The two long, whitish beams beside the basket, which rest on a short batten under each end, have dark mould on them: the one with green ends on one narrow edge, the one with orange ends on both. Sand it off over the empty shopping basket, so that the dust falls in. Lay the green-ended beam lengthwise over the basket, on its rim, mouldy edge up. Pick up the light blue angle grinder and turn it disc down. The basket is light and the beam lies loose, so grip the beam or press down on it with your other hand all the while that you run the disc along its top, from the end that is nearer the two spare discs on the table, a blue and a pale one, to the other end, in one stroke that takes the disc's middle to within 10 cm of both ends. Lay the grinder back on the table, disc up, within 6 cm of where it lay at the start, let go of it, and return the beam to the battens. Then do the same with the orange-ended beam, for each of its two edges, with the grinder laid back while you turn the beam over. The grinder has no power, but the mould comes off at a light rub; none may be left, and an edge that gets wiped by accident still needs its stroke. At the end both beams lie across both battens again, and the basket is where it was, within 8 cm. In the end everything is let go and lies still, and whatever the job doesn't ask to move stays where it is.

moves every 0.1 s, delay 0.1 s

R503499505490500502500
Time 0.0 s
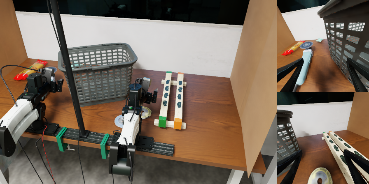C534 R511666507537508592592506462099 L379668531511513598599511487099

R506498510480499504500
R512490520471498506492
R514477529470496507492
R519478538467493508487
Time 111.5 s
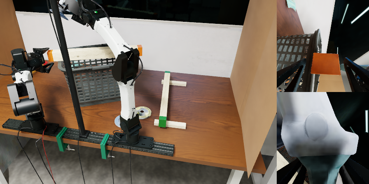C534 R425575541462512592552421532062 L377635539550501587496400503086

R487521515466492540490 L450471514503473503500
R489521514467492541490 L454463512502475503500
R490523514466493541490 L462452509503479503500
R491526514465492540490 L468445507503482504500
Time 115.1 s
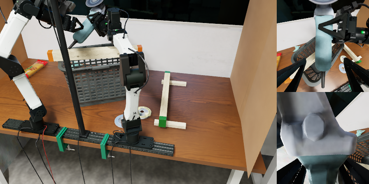C534 R436589546424498564531587539062 L425589521549551570582499443086

R499501502
R499501502
R499501501
hold
hold
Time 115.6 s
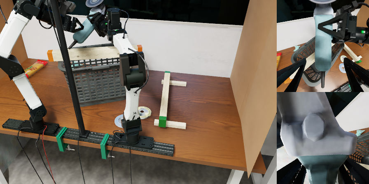C534 R436590546424498565531587539062 L425589521549552570582499443086

hold
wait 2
L502503504499500501500
L505506508497500502500
L512513518495501504500
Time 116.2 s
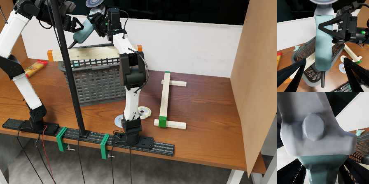C534 R436590546424498565531587539062 L424590522548552570583499444086

L518519526494501505500
L521521528495502504500
L523520527497503503500
L518519520498504503500
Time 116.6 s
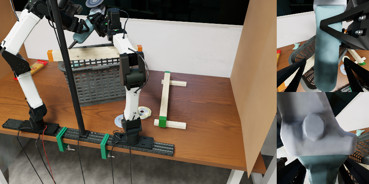C534 R436590546424498565531587539062 L429596532544558569584499447086

L515519516498504503500
L510512508499504502500
L506507502500503502500
L504503500500503502500
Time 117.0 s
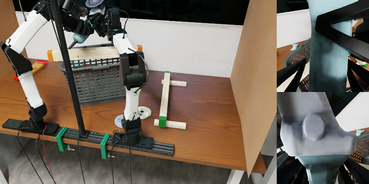C534 R436590546424498565531587539062 L433601537544559567584498446086

L503502499500503502500
L503501499501503501500
L503501499
L502501499500502501460
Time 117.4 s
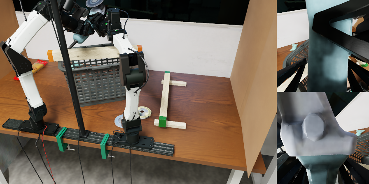C534 R436590546424498565531587539062 L433601537545560567583499445086

L501500499500501501460
L500500499500501501460
L499499500501500501460
L499499500501500501460
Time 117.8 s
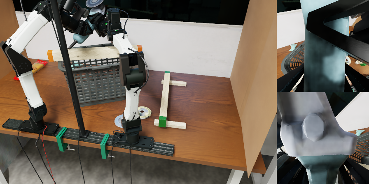C534 R436590546424498565531587539062 L434601537546560565582498443056

L499499500501500501460
R498516505495499499490 L497488500503499498490
R496533511490499497490 L494477499506499496490
R494552516485499496490 L492466497509498493490
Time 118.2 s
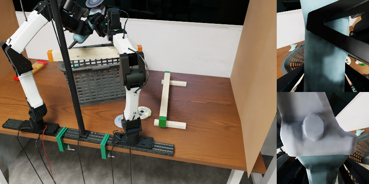C534 R436590546424498565531587538062 L434601537546560565582498443056

R493569520480499494490 L489455496512498490490
R492584523476499492504 L486446494515497488490
R491598526473499491500 L483437493517497486490
R492604526472499490514 L482433492519497485490
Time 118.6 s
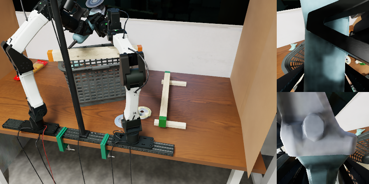C534 R435590546423499564530588537062 L434602536545562565583498444056

R493609526470499490514 L481429492521497484490
R499607521471500490521 L479427494521497482490
R504605516471500491513 L477422498522497480490
R512603509471500492506 L471421503522497480490
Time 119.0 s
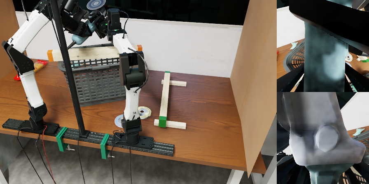C534 R436591547423500564530588537083 L433604536543565563582502442056

R518600502471499493500 L467419507523498480490
R516594501475497491500 L464418509524499480490
R512593504478496489500 L464416509525501481490
R506596510481495486500 L459420505525502486490
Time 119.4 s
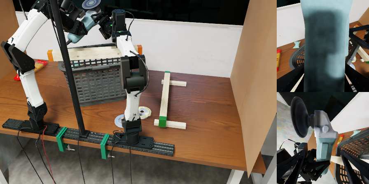C534 R443590543425498566532586539086 L424605544540566563584501445056

R503598516483495484500 L455424500525502490490
R502596520486495482500 L450430495525502496490
R501593521488496481500 L448434493525501499490
R501590522491496480500 L448437495525501502490
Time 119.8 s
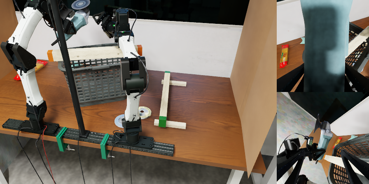C534 R446589541424497565540577550086 L406607550531572562587505450056

R501587522493495480500 L449441496525501503490
R501584523495495480500 L451447498524502504490
R501583524495495480500 L453452500523502504490
R501583525495496480500 L457460502521502502490
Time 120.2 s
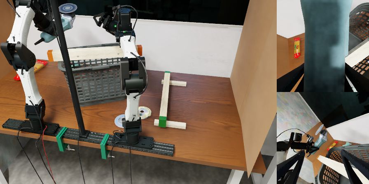C534 R448587541424495564550558564086 L382611553516578560589516456056

R501583526496496480500 L460467505519502501490
R501582526496496480500 L466480507517502498490
R502582527496496480500 L470487511516501496490
R503582527496496481500 L479496511516500493490
